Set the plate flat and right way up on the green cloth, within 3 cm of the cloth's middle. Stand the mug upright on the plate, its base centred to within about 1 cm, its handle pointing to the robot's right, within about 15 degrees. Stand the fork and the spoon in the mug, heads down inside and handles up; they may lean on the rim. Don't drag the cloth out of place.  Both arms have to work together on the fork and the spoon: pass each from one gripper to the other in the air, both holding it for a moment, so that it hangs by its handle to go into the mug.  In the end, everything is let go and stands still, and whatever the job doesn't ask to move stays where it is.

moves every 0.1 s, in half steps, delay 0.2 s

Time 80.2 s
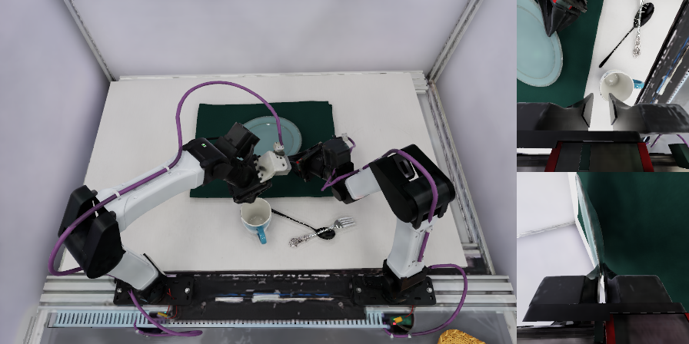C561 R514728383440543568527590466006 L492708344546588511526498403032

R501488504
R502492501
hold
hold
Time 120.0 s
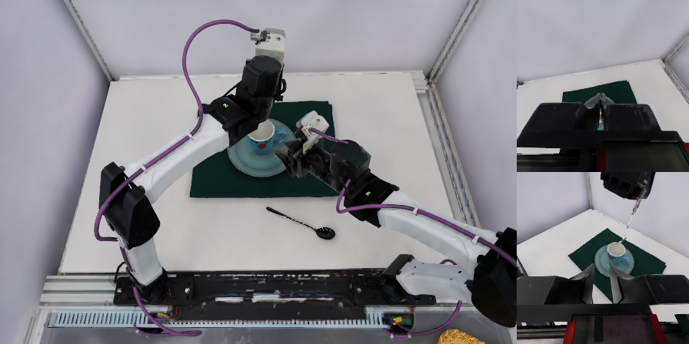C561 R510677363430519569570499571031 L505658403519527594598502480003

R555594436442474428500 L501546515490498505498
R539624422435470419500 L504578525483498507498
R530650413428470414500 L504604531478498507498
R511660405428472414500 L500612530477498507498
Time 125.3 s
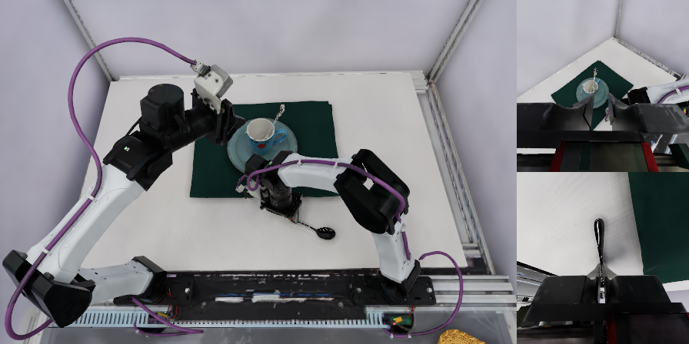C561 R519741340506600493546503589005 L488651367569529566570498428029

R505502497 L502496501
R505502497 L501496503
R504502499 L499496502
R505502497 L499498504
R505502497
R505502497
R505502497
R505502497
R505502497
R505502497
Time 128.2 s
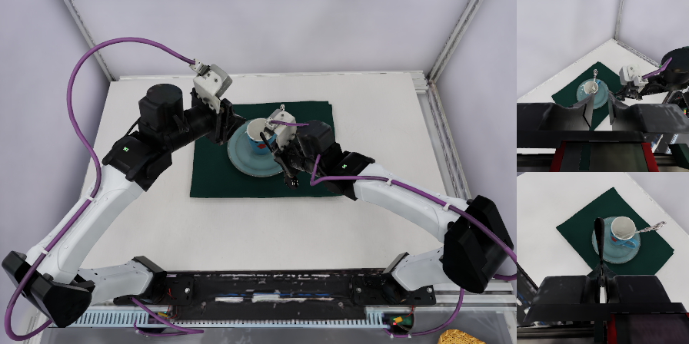C561 R504690368436549559565493576005 L488650367569528567570499428029

R464382536533504551496
R476402521525502538496
R485416512519502530496
R489428509515502524496
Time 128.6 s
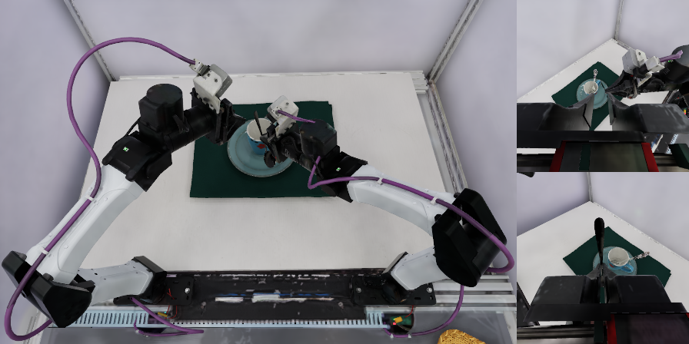C561 R498680375430525567569496573005 L488650367569528567570499428029

R489436507513500523496
R490440505512500521496
R490444505511500518496
R492454504510500514496
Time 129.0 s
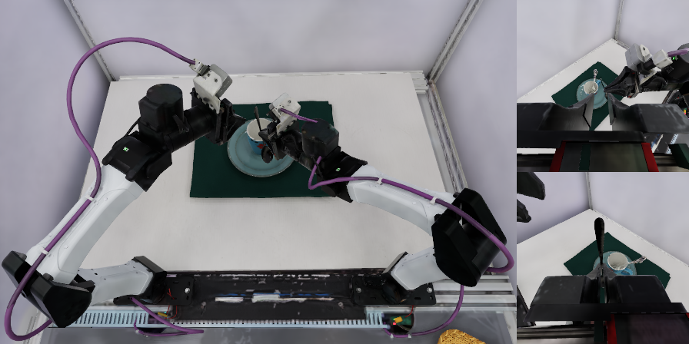C561 R497676376430518569570497572005 L488650367569528567570499428029

R495464503507500511496
R496470501506500506496
R498480499
R498484499
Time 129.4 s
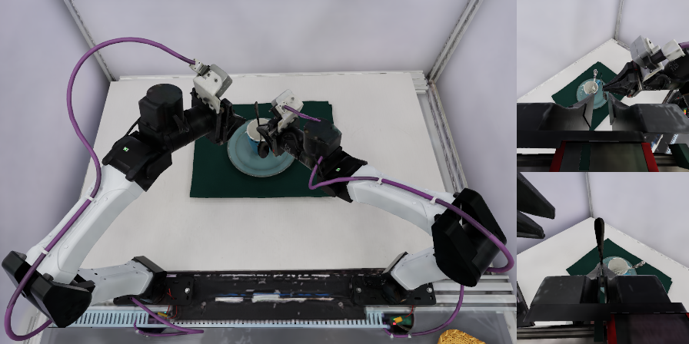C561 R496672376429512569570499572005 L488650367569528567570499428029

R500486500
R500486500
R500490500
R501494498
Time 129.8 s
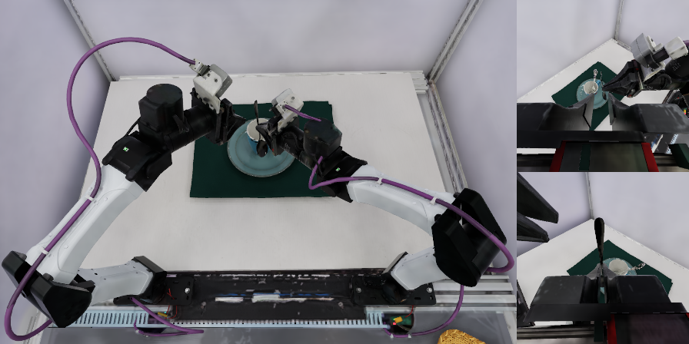C561 R496671376429510569570499572005 L488650367569528567570499428029

R503498499
hold
hold
R502504501
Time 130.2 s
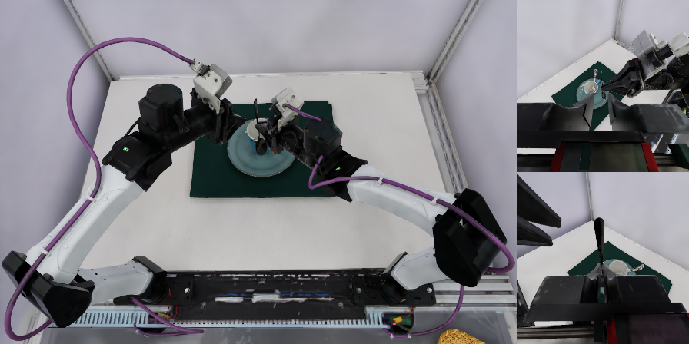C561 R495669376429509570570499572005 L488650367569528567570499428029

R502506501
R502506501
R502506501
R502506501
R502506501
R500506500
hold
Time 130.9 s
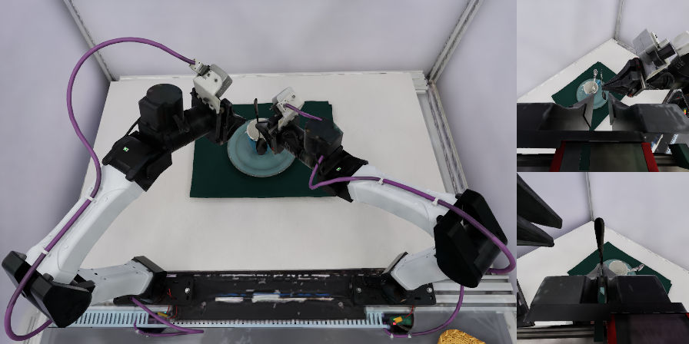C561 R496669376429509570570499572005 L488650367569528567570499428029

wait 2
L518508515
L536514531
L555522550
L569524559
L563506551
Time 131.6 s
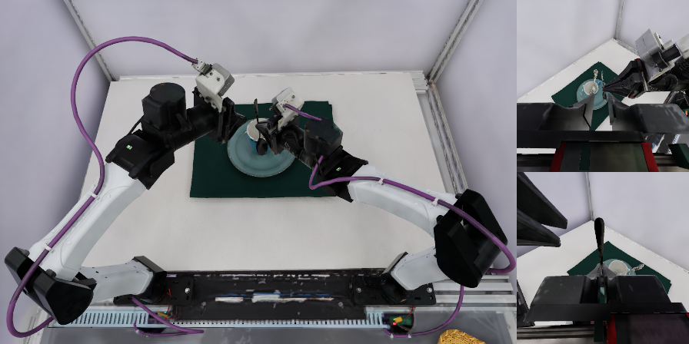C561 R496669376429510570570499572005 L489653369569529567570499429029

L552482541506500494500
L532464524510500491500
L521458513510500491500
L515466505507500492500
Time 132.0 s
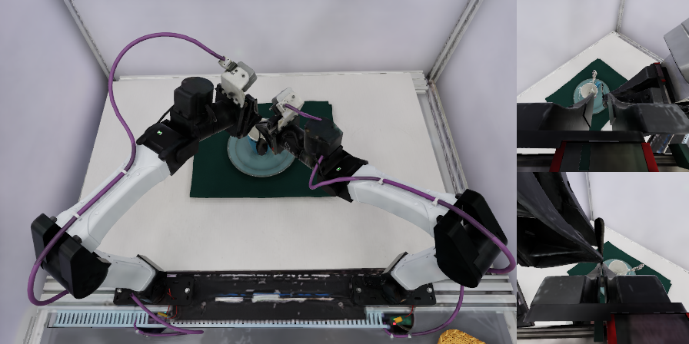C561 R496669376429510570570499572005 L497660376568534565570499428029

L514472503506500494500
L513474500504502493500
L513476500504502495500
L513480500504502495470
